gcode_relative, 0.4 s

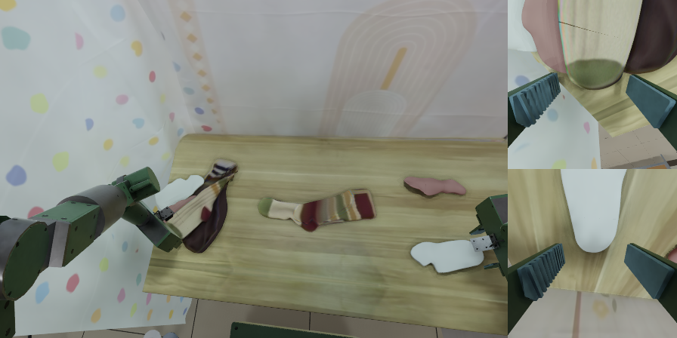R 407 -403 68, 2 -12 -99, 98 21 0, 71. L 386 366 37, 1 1 -100, -58 -82 -1, 81. Camera 221 16 817, 42 15 -89, 11 -99 -12

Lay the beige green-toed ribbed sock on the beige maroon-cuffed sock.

T1 G91 G1 X0.0 Y0.0 Z0.0 A0.0 B0.0 C0.0 S70.2
T2 G91 G1 X7.2 Y-5.5 Z-15.7 A0.0 B0.0 C0.0 S80.3
